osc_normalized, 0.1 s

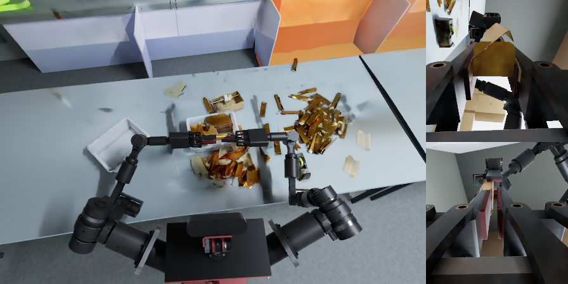R 458 -72 278, -1 100 1, -99 -1 12, 7. L 458 -15 278, -1 -100 -1, 13 -1 99, 26. Camera -120 15 1313, 48 -2 -88, -5 -100 0

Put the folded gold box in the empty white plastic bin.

[-0.002, -0.028, 0.004, 0.000, 0.000, 0.000, 0.88, 0.000, 0.000, 0.000, 0.000, 0.000, 0.000, 0.51]
